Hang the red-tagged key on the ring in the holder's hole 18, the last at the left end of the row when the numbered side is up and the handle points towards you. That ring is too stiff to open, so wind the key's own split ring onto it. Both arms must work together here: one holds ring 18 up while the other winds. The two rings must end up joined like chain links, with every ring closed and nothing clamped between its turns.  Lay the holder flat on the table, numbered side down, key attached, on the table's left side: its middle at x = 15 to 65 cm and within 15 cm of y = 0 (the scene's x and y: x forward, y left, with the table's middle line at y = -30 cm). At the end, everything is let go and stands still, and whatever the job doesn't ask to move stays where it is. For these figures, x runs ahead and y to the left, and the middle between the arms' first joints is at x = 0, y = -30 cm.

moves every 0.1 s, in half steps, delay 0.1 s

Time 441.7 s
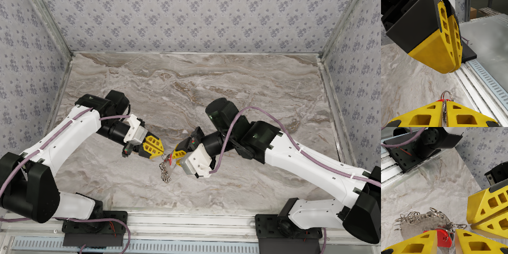C561 R485674318416553491453435559014 L479674324590525465462507408001

R503514529517562473500
R507512529518564471500
R510506533518564471500
R509496534521566475500
R505484537523566478500
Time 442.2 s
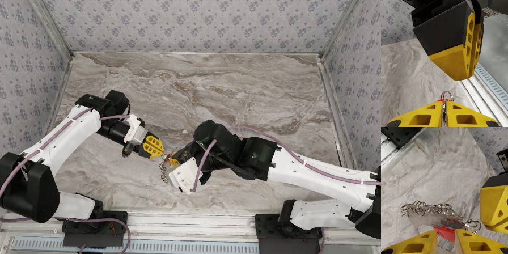C561 R485677316426565518459436565014 L479674324590525465462507408001

R505488537522566476500
R504498539523566474500
R507500538524566472500
R509498537525566475500
R512494536527566476500
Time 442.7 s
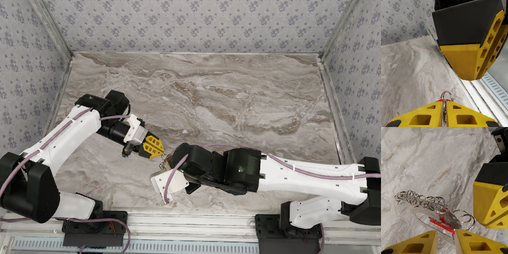C561 R482676316442571540468435569014 L479674324590525465462507408001

R513492534527566476500
R515492531530564475500
R516492529530562473500
R520494529531560472500
R521492528531560472500
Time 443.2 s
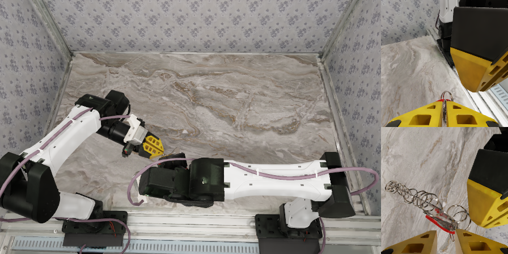C561 R480677317468573561481432571014 L479674324590525465462507408001

R524492527532558470500
R528490524530542475500
R532488520527526480500
R535484519522514485500
R523482517520508488500
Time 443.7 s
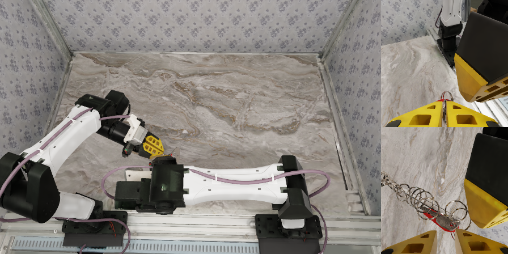C561 R480678319492571570492429570014 L480674324590525465462507408001

R512482516519506490500
R508482514519504490500
R504486514518502492500
R503494511514500492500
R504496509510500494500
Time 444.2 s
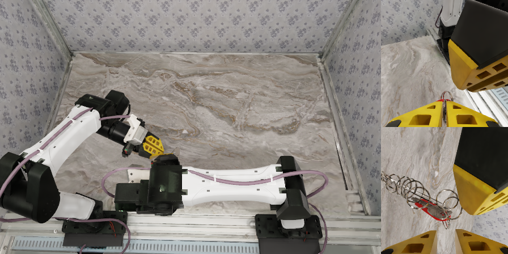C561 R482676320496567574492426567014 L480674324590525465462507408001

R502498505506500497500
R501498503
R497500501
hold
hold
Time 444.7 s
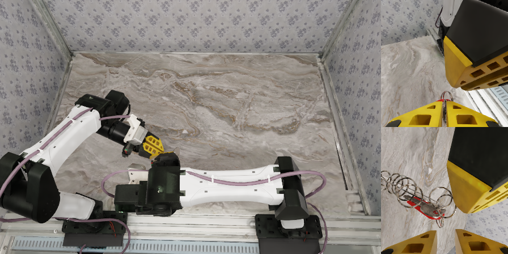C561 R483675321498564577490423563014 L480674324590525465462507408001

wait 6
R500506500
R501510503499500497500
R500512504
R502516505498502495500
R501518507
R501518510498504495500
R503514511
R503510511
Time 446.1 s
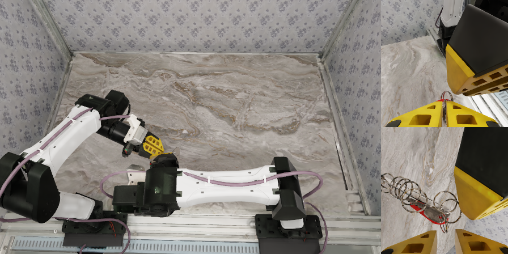C561 R482677321499564577489424563014 L480674324590525465462507408001

R502508508
R502508508
R502508508
R502506508
R502506508
R503506506
R502506505
R502506501
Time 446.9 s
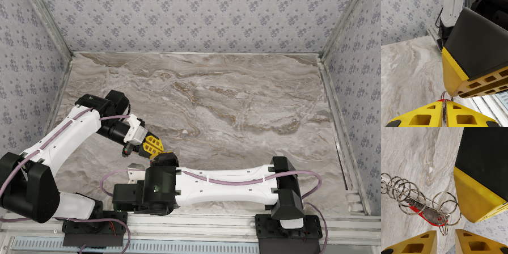C561 R482677322500564577489424564014 L480674324590525465462507408001

R500506500
R499506497
R501506498
R500504500
R500504500
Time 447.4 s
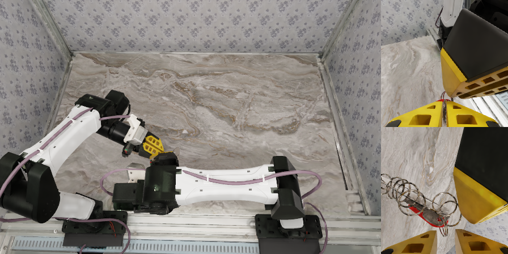C561 R482677322500564577489424564014 L480674324590525465462507408001

hold
hold
R502502501500500500486
R502500501500500500486
R500500500
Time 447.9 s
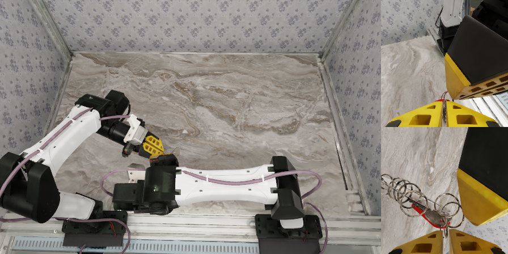C561 R482678322500564576489424564004 L480674324590525465462507408001

hold
hold
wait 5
R501498498499490506497
R502496496500478512497
R502494496498468520497
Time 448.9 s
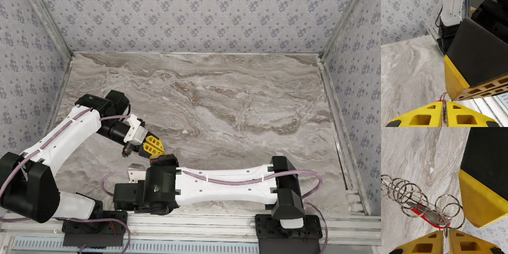C561 R482679323497563578487423562004 L479675324590526465462507408001

R501486494495464522497 L501496498
R500486491493460521497 L501496498
R498486492493458521497
R496488491491458520497
R494488490491456520497
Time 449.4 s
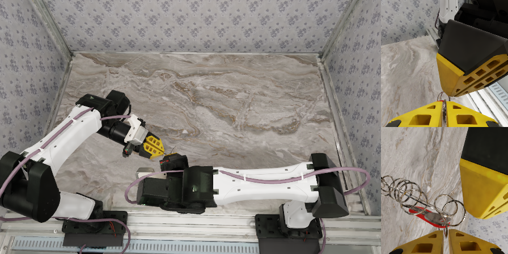C561 R483679323475562574486421560004 L480674324590525464462507408001

R493488492491454520497
R492486489491454520497
R492486489491452520497
R493486487491452520497
R494488485491452520497
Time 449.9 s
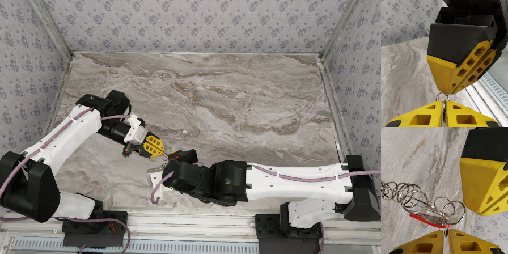C561 R484679323451561563481423560004 L480674324590525465462508408001

R495486484489452519497
R495486484489452521497
R493486483489450521497
R494486481488450523497
R494486481486450522497 L497502496
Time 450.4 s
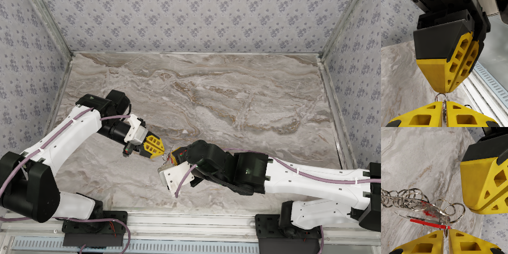C561 R484678324431558544475425561004 L480674324590525465462508408001

R495486479486450522497 L497502496
R495486479485452524497 L497502496
R495484479485452524497 L497502496
R496484477483452523497
R498484478482452524497
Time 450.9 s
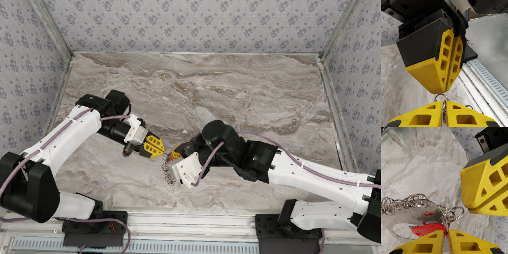C561 R484678324416552517468429562004 L480674324590525465462509408001

R495486479480452523497
R494488478480452523497
R494486478480452523497
R491476475488460523497
R490462472495468522497
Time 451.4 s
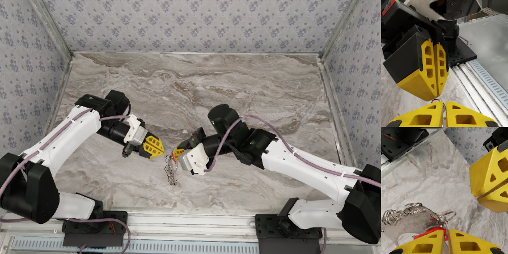C561 R485682325412548495461436566003 L480674324590525465462508408000

R489452474502476522497
R489454483503482520497
R491458488504488518497
R490458493505490516497
R491460495508492515497
